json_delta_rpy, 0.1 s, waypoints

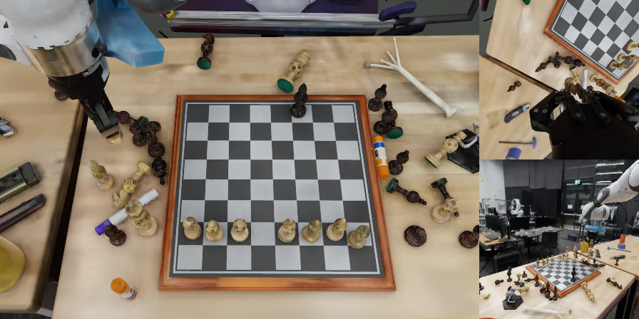R 523 -311 144, 1 0 -100, 86 51 1, 21. Camera 862 -104 693, -45 0 -89, 0 100 -1

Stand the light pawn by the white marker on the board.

{"arm": {"position": {"x": 1.5, "y": -0.8, "z": 2.4}, "rotation": {"roll": -0.4, "pitch": 0.5, "yaw": -0.9}, "grip": 0.00}}
